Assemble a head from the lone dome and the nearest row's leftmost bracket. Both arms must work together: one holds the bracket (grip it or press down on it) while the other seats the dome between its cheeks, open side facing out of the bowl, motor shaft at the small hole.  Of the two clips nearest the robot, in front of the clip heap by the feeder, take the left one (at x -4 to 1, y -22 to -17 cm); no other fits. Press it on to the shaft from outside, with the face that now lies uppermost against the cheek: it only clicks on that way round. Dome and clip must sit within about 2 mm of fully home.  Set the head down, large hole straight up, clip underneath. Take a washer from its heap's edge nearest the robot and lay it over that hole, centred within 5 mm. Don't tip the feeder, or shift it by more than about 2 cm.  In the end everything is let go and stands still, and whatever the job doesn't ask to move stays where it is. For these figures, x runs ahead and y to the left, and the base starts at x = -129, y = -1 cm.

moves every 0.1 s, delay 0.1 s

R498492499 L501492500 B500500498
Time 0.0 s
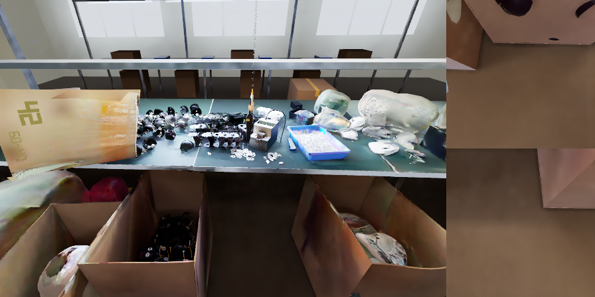C531 R608729343502586551600500497084e609653222 L382735326502587550600497501084e376649208 E500531

R497484499 L500485500
R493467498500500500494 L502468501
R490453496500500500494 L503453502e484496497
R487449494500501500493 L504448503e482497502
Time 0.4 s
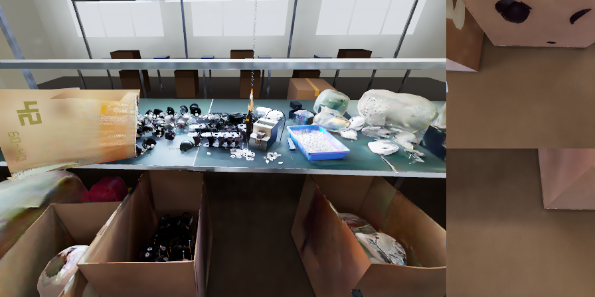C531 R604715342501586551600500498079e608653220 L384721327503587550600496502084e375649208 E500531

R485448494500501500494 L503447504499500500500
R480452492499501500493 L505450509498496499500
R475456491499502500494 L507452514497494499500
R468461489499503500492 L509455521496491498500e506511545
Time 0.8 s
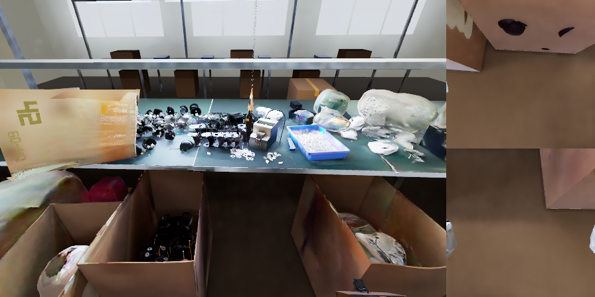C531 R596694338502587550600500496070e601653220 L386698330500588547600496507084e374651216 E500531

R463465487499503500493 L511458526495488497500e509511557
R457470485499504500491 L512461532494485496500
R454474484499504500493 L514463537493483495500
R451475483499504500492e476499506 L516464540492482495500
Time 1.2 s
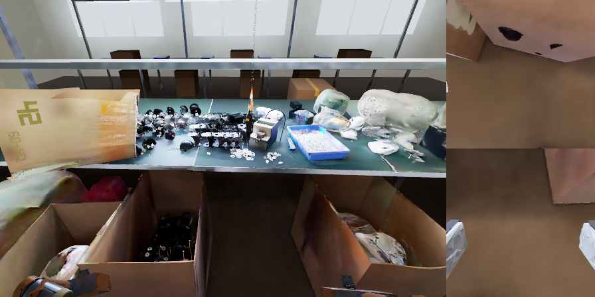C531 R577680332504587549600500491058e588653222 L392682343496593537595492531084e383653242 E500531

R452475483499505500493e482500511 L516464541492481495500
R453474484498504500491 L516464541492481495500e522482580
R452474483498504500492 L515465540492482495500e518475576
R451474483499505500491e474496516 L514465540492482495500
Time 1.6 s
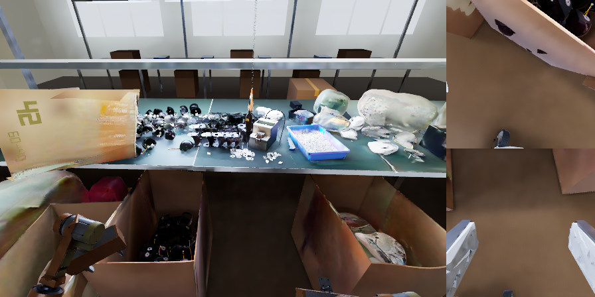C531 R556670324508588546599500485046e576652226 L399667359494597523581491559084e396646275 E500531

R451475483499505500493e479497521 L515464540492481495500
R453474485499504500492 L515464540492481495500
R451474484499504501493 L515464539491481495500
R456477485499504500493e473491521 L513468535492484495500
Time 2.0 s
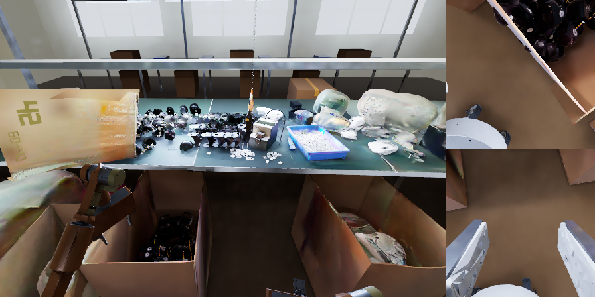C531 R534659317510589544598500478034e564649232 L405653375496600508558496581084e405631300 E500531

R462479487499504500494e482493528 L512471531494486495500e506461540
R475485493 L507480521496490497500e501472527
R485491496 L503489512497495499500
R494496498e501500515 L501496505
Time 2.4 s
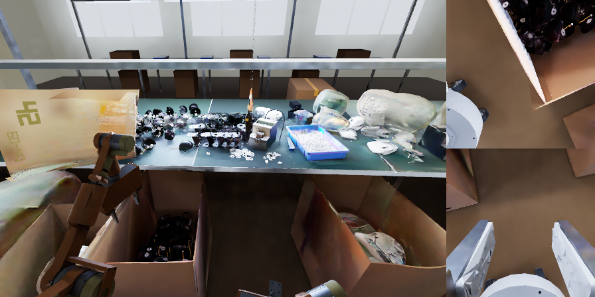C531 R522653313511589543597500475029e557646238 L409644385500600501545499589084e409619313 E500531

Re505502515
R502499502
hold
hold
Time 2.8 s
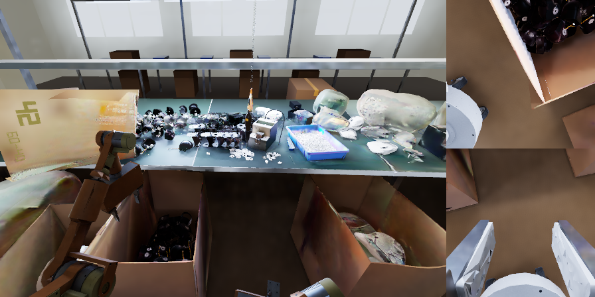C531 R522652313511589543597501475029e558646241 L409644385500600500544500590084e409617315 E500531

B505498501
B509497502
B514495502
B517493502
B518492503
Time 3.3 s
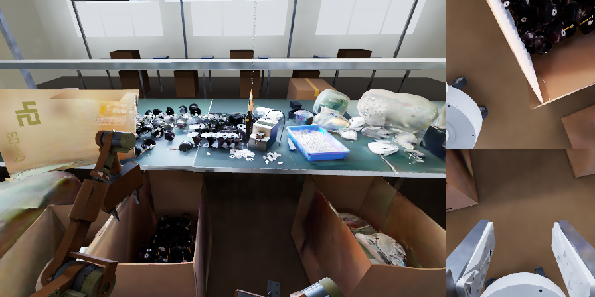C531 R522652314511589543597500475029e558646242 L409644386500600500544500590084e409617316 E500531

B518492503
B518492503
B517492503
B517492503
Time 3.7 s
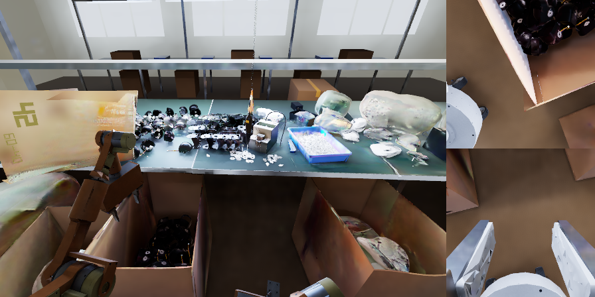C531 R528650314510589543597500476029e564645242 L415642385500600500543500590084e415616314 E500531

B517492503
B518493503
B518493503
B518493503
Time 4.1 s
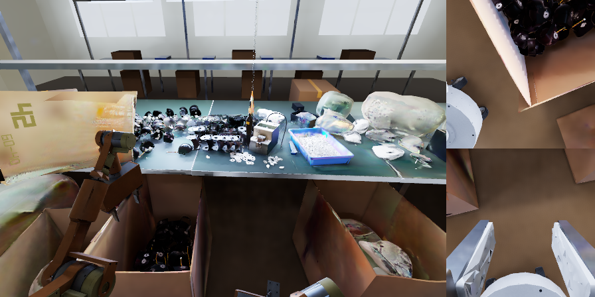C531 R529652310511589543597500475029e565646238 L417644381500600500544500590084e417617311 E500531

B518492503
B518492502
B518492503
B518492503
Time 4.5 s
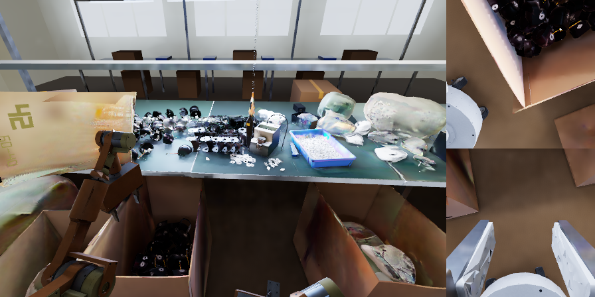C531 R527652313511589543597500475029e563646241 L414644384500600500544500590084e414617314 E500531

B517492503
B517492503
B517492502
B518492503
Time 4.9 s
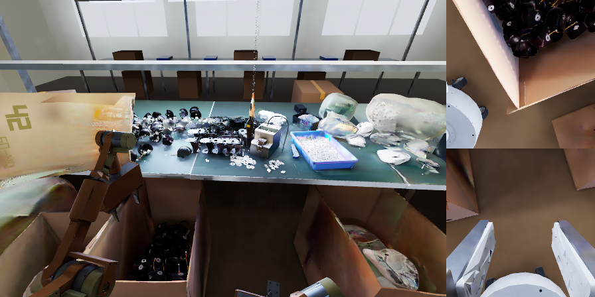C531 R525653312511589543597500474029e560647240 L413645385500600500545500589084e413619315 E500531

B518492503
B518493503
B518493503
B518493503
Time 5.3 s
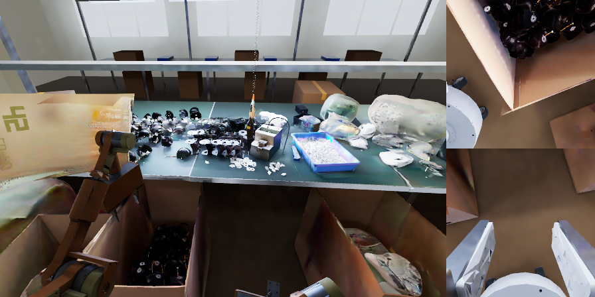C532 R526654312510589543597500476029e562648240 L412646382500600500543500590084e413619312 E500531

B518492503
B518492503
B518492503
B517492502
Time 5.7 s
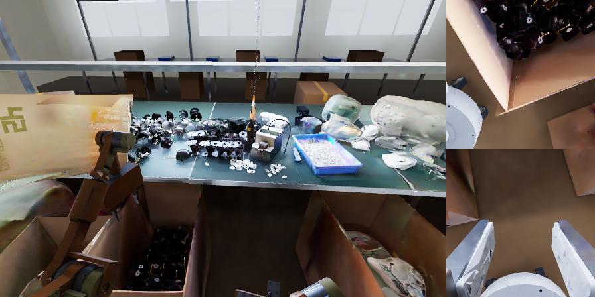C531 R527652314511589543597500475029e563647242 L414644386500600500544500590084e414618315 E500531

B517492503
B517492503
B518492503
B518492503
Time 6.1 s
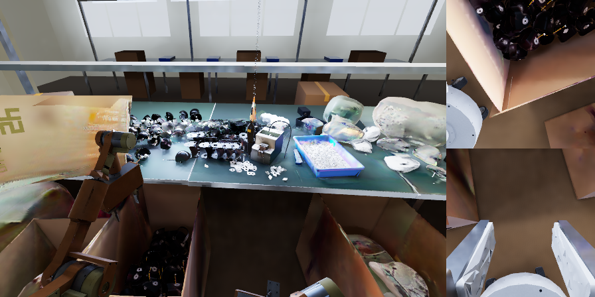C531 R528651313511589543597500475029e564646241 L415643384500600500544500590084e415617314 E500531

B518492503
B518492503
B517492503
B517492503
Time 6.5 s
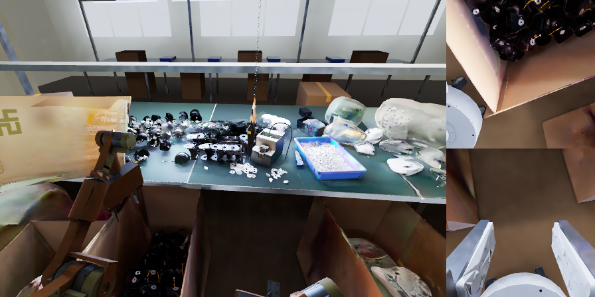C531 R530653309511589543597500475029e566647236 L418645381500600500544500590084e418618310 E500531

B517493502
B518493502
B518493503
B518492503
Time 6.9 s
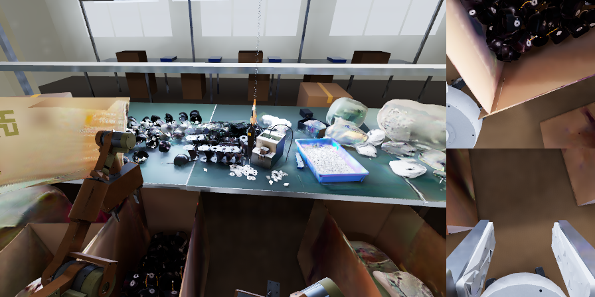C531 R526651315511589543597500475029e562645243 L413643386500600500544500590084e413616316 E500531

B518492503
B518492503
B518492503
B518492503
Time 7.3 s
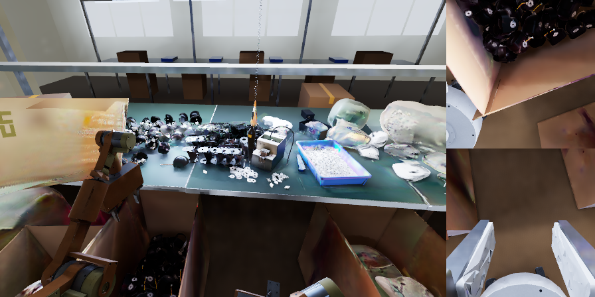C531 R525652311510589543597500476029e562647239 L411644381500600500543500590084e412618311 E500531

B517492503
B517492503
B517492503
B518492503
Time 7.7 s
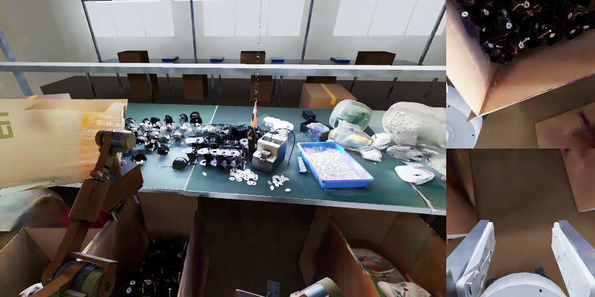C531 R533654313511589543597500475029e568648240 L420646385500600500544500590084e420619315 E500531

B518492503
B518492502
B518492502
B518492503
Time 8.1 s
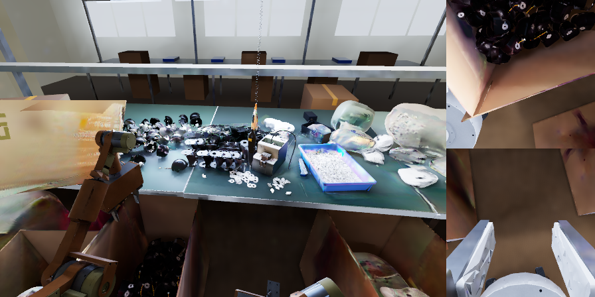C531 R527653314510589543597500476029e564647242 L413645384500600500543500590084e414618313 E500531

B518493503
B517493503
B517492503
B517492503
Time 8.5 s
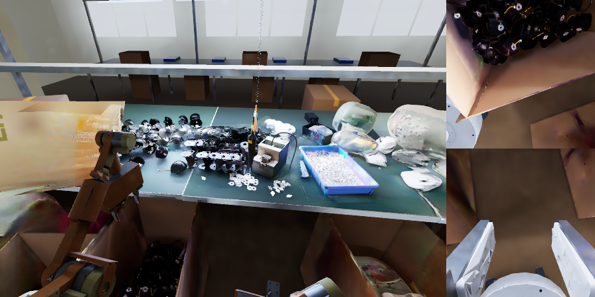C531 R528651312511589543597500476029e564646240 L415643383500600500543500590084e415617313 E500531

B518492503
B518492503
B518492503
B518492503
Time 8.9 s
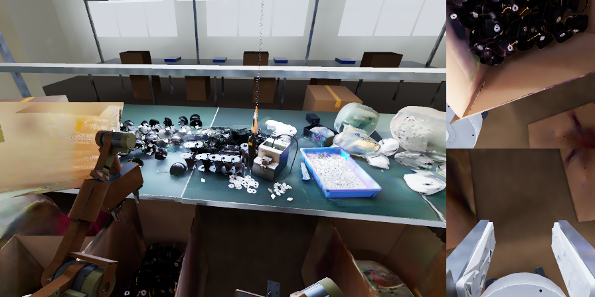C531 R528655312511589543597500475029e564649240 L415647384500600500544500590084e415620314 E500531

B518492503
B517492503
B517492503
B517492502
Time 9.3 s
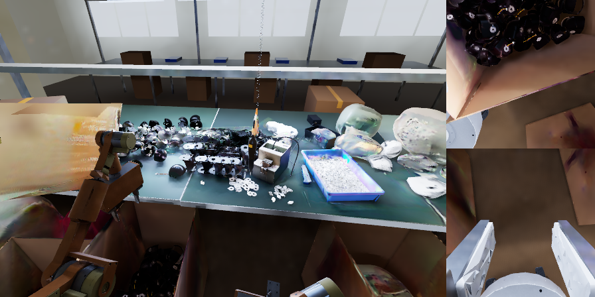C531 R532651311510589544597500477029e569645240 L418642380500600500542500591084e419616310 E500531

B518493502
B518493503
B518492503
B518492503
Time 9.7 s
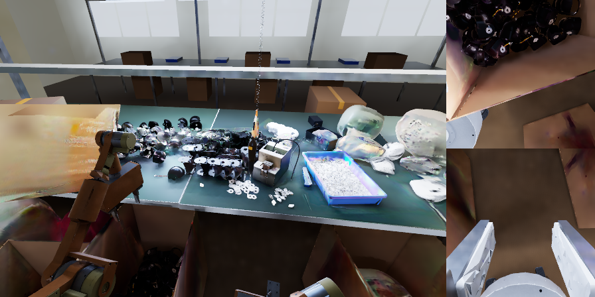C531 R532654311510589543597500476029e569648239 L419646381500600500543500590084e420619311 E500531

B518492503
B518492503
B517492503
B517492503
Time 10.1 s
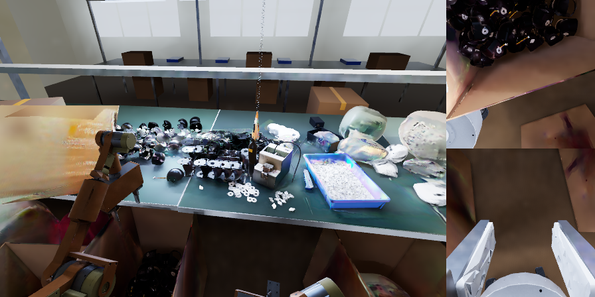C531 R528653312510589543597500476029e565647240 L415645383500600500543500590084e415618313 E500531

B517492503
B517492503
B518492503
B518492503
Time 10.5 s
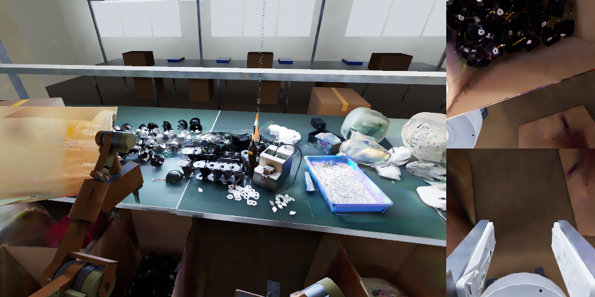C531 R526650311511589543597500475029e562644239 L413642383500600500544500590084e413615312 E500531

B518492503
B518492502
B518493502
B517493503
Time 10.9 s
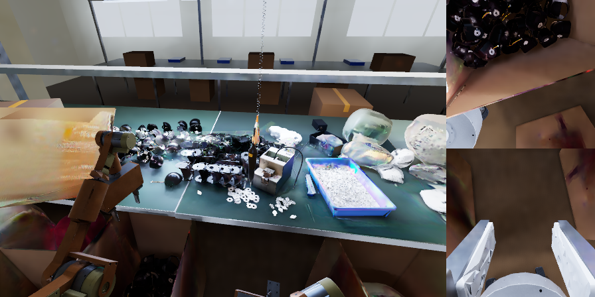C531 R527652311511589543597500475029e562646238 L414644383500600500544500590084e414618312 E500531

B517493503
B517492503
B518492503
B518492503
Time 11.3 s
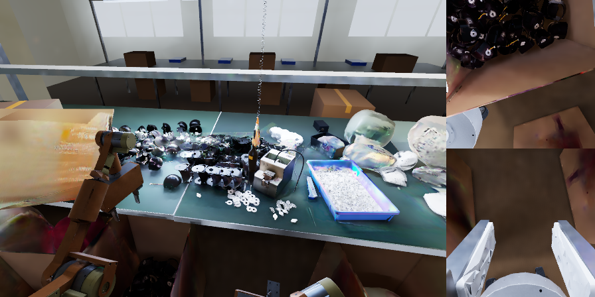C532 R530653314511589543597500475029e565648242 L417645386500600500544500590084e417619316 E500531

B518492503
B518492503
B517492503
B517492503
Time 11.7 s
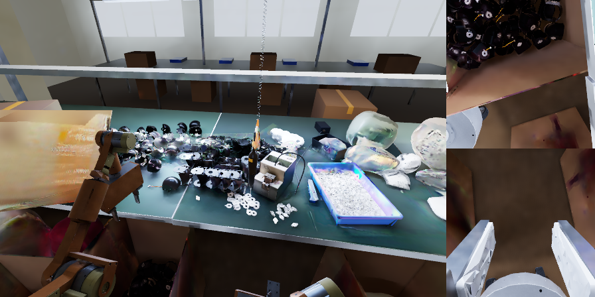C531 R527654313511589543597500475029e563648241 L414646385500600500544500590084e415620314 E500531

B517492503
B518492503
B518492503
B518492502
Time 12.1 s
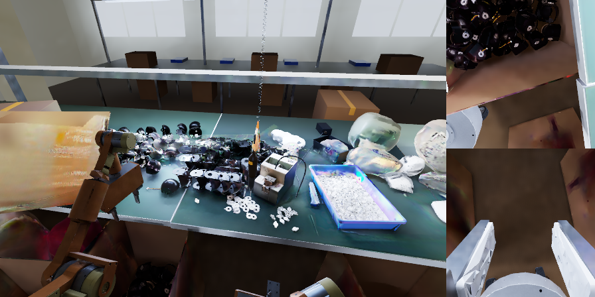C531 R527652315511589543597500476029e564647243 L414644386500600500543500590084e415618315 E500531

B518492502
B517492503
B517492503
B517492503
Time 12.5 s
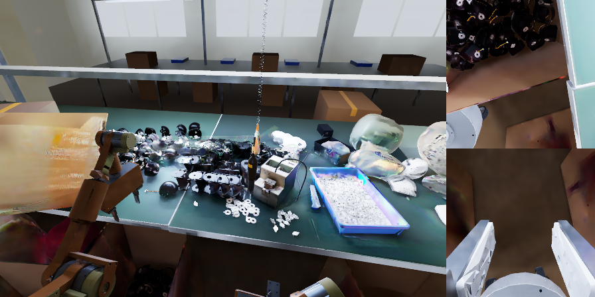C530 R526650314511589543597500475029e562644241 L413642385500600500544500590084e413615314 E500531

B518492503
B518492503
B518492503
B518492503
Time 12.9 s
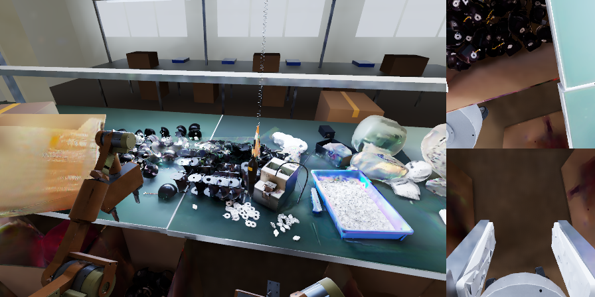C531 R528654312511589543597500474029e563648240 L416646385500600500545500589084e415620314 E500531

B517493503
B517493503
B517492503
B518492503
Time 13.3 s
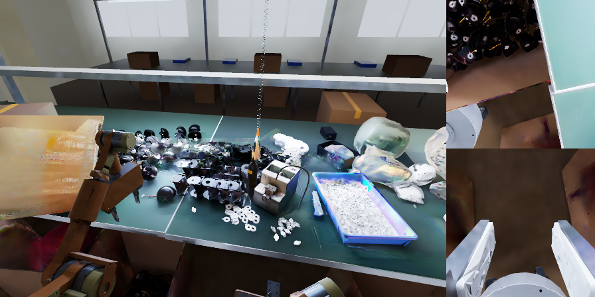C531 R527652313511589543597500475029e563647240 L415644385500600500544500590084e415618314 E500531

B518492503
B518492502
B518492503
B517492503
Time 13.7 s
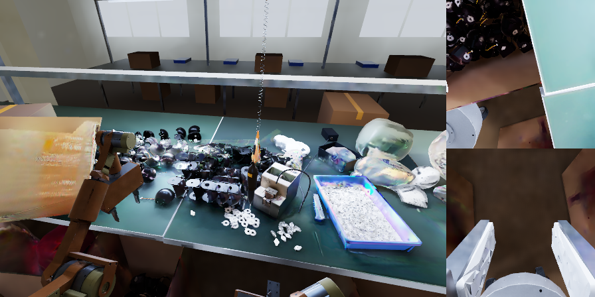C531 R527651314511589543597500475029e563645242 L414643386500600500544500590084e414616316 E500531

B517492503
B517492503
B518492503
B518492503
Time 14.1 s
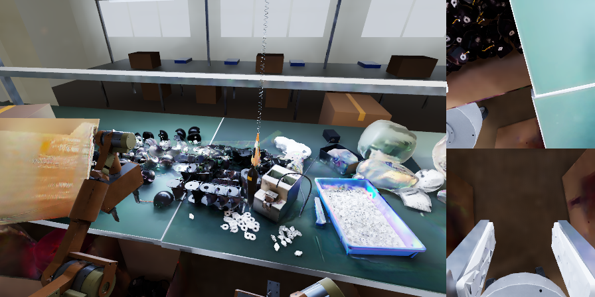C531 R526648315511589543597500475029e562642243 L414640387500600500544500590084e414613316 E500531

B518492503
B518492503
B517492502
B517492502
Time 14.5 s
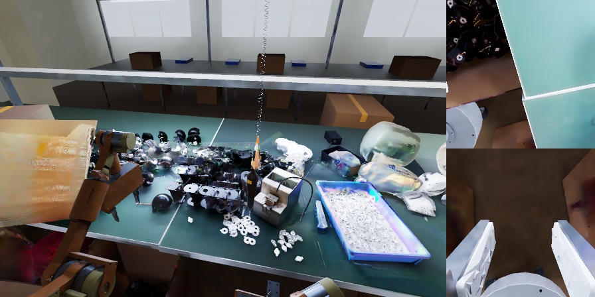C531 R531655310511589543597500476029e568649238 L418647381500600500543500590084e419620311 E500531

B517492503
B517492503
B518492503
B518492503
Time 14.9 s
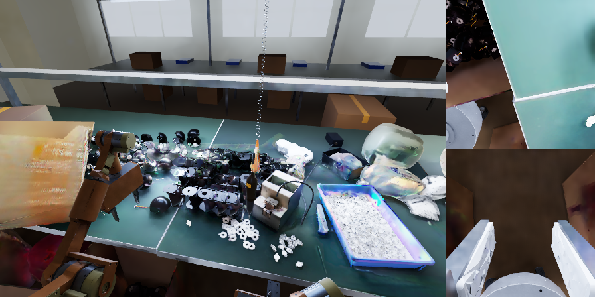C531 R525654311511589543597500476029e562649239 L412646382500600500543500590084e413620312 E500531

B518493503
B518493503
B517492503
B517492503
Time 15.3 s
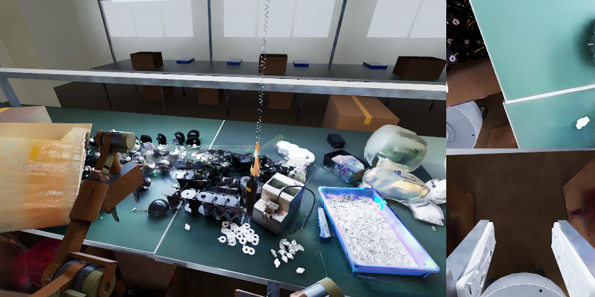C531 R525650316511589543597500475029e561644244 L413642387500600500544500590084e413615317 E500531

B517492503
B518492503
B518492503
B518492503
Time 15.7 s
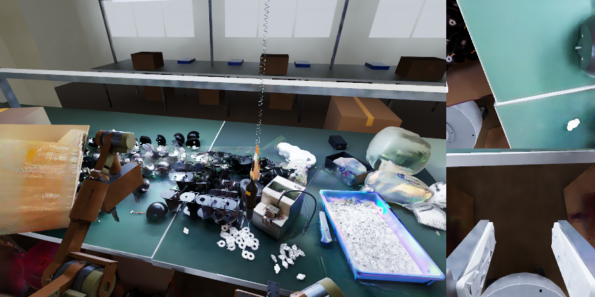C531 R529652311511589543597500474029e564646238 L416644383500600500544500590084e416618313 E500531

B518492503
B517492503
B517492503
B517492503
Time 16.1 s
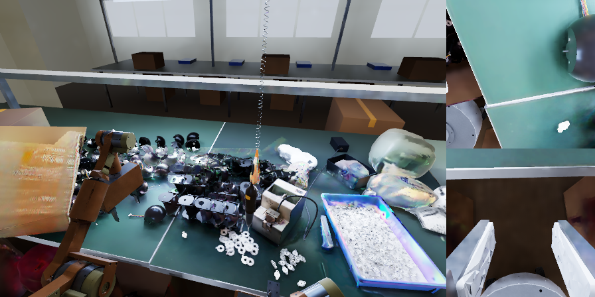C532 R529654310511589543597500474029e564649237 L416646382500600500545500590084e416620312 E500531

B518492503
B518492503
B518492503
B517492503
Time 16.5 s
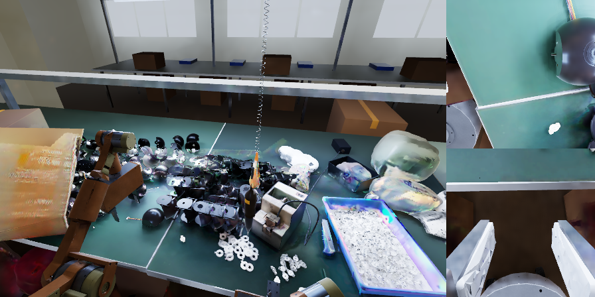C531 R530655315510589543597500476029e567650244 L416647386500600500543500590084e417621315 E500531

B517492502
B517492502
B518492503
B518492503
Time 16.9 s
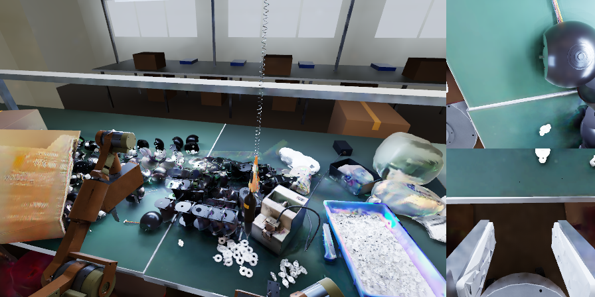C530 R527651315511589543597500475029e563645242 L415643387500600500544500590084e415616316 E500531

B518492503
B518492503
B517492503
B517492503
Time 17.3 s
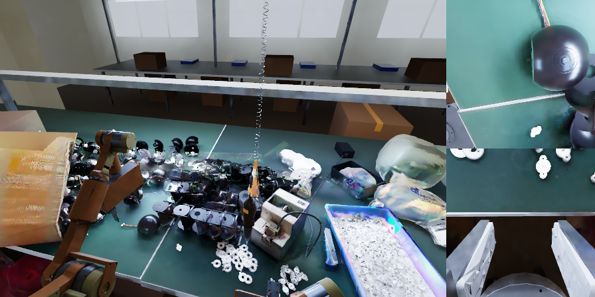C532 R528661310511589543597500474029e563656237 L416653382500600500545500589084e415627312 E500531

B517492503
B517493503
B518493503
B518492503
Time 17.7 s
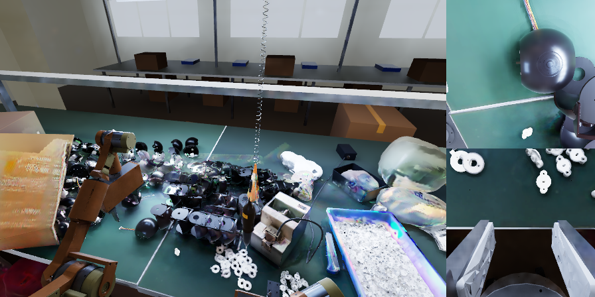C530 R528650313511589543597500475029e564644241 L415642384500600500544500590084e415615314 E500531

B518492503
B517492503
B517492502
B517492502
